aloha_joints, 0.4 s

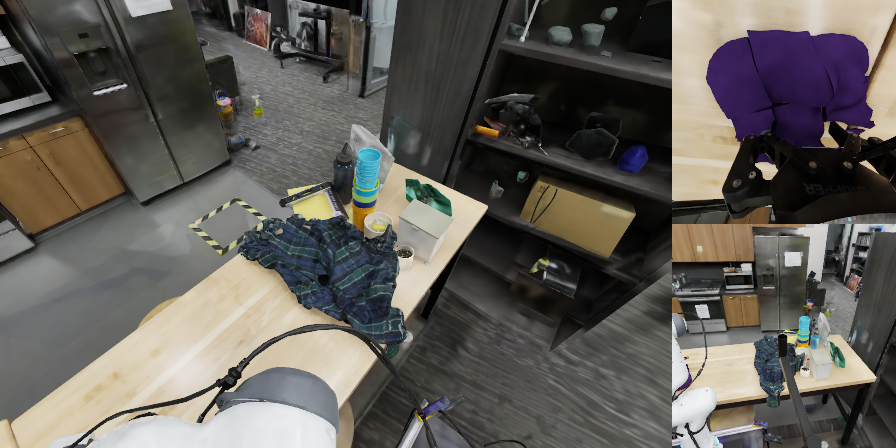R joints 14 22 14 -119 -11 142 33, 516 284 47, 1 0 -100, -4 100 0, 88. Camera 142 37 904, 40 -56 -73, -80 -59 1
[0.250, 0.392, 0.253, -2.083, -0.190, 2.477, 0.584, 1.00]

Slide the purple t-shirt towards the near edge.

[0.279, 0.226, 0.298, -2.383, -0.164, 2.603, 0.668, 1.00]
